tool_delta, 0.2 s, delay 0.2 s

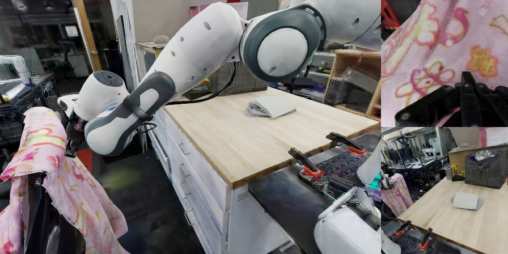R -441 351 508, -67 73 15, 15 33 -93, 0. Camera 629, -3 48 88, 100 7 0

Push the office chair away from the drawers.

R487492494501497502499
